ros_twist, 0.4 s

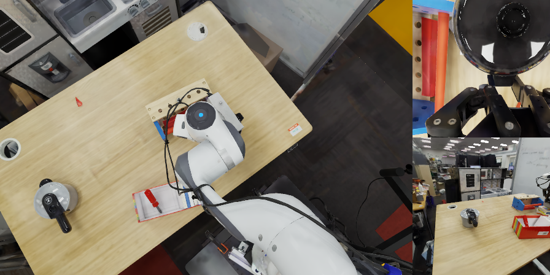R 491 -95 143, -1 -5 -100, -99 11 1, 27. Camera 368 15 1044, 14 -12 -98, -66 -75 0

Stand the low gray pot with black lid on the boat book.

twist: {linear: {x: -0.001, y: -0.001, z: -0.042}, angular: {x: 0.00, y: 0.00, z: 0.00}}
gripper: {position: 0.000}
